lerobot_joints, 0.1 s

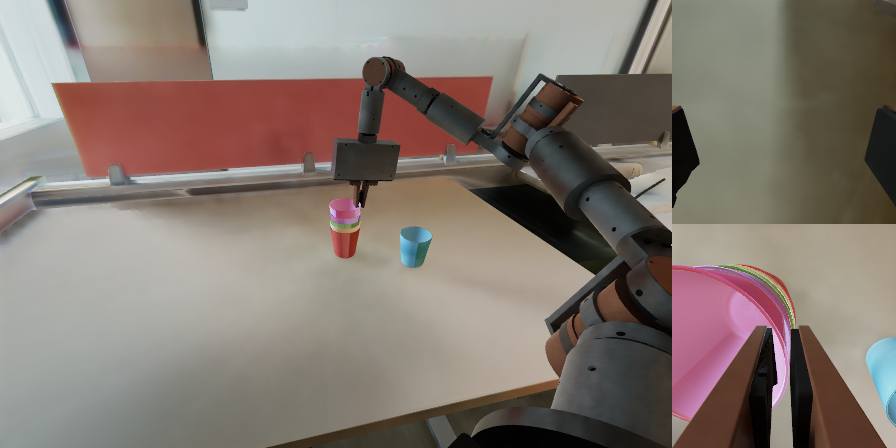R joints 16 38 11 -58 92 112 45, 665 -506 148, 2 9 -100, -42 -90 -9, 6. L joints -63 -91 92 -99 14 50 -20, 440 501 -473, 40 9 -91, 1 -100 -9, 72. Torso joints 232. Base. Head -36 29. Camera 129 -41 476, 70 -52 -49, -59 -81 0
{"right_j1.pos": 16.5, "right_j2.pos": 37.6, "right_j3.pos": 10.9, "right_j4.pos": -57.5, "right_j5.pos": 92.2, "right_j6.pos": 112.2, "right_j7.pos": 44.8, "right_grip.pos": 9, "left_j1.pos": -62.7, "left_j2.pos": -91.5, "left_j3.pos": 92.4, "left_j4.pos": -99.1, "left_j5.pos": 14.3, "left_j6.pos": 50.0, "left_j7.pos": -19.9, "left_grip.pos": 100, "t1.pos": 232.2, "forward.pos": 0.0, "left.pos": 0.0, "turn_left.pos": 0.0, "pan.pos": -36.0, "tilt.pos": 28.7}

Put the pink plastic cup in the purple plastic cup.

{"right_j1.pos": 16.2, "right_j2.pos": 37.5, "right_j3.pos": 10.8, "right_j4.pos": -57.8, "right_j5.pos": 92.2, "right_j6.pos": 111.9, "right_j7.pos": 44.9, "right_grip.pos": 3, "left_j1.pos": -62.7, "left_j2.pos": -91.5, "left_j3.pos": 92.4, "left_j4.pos": -99.1, "left_j5.pos": 14.3, "left_j6.pos": 50.0, "left_j7.pos": -19.9, "left_grip.pos": 99, "t1.pos": 232.2, "forward.pos": 0.0, "left.pos": 0.0, "turn_left.pos": 0.0, "pan.pos": -35.8, "tilt.pos": 28.6}
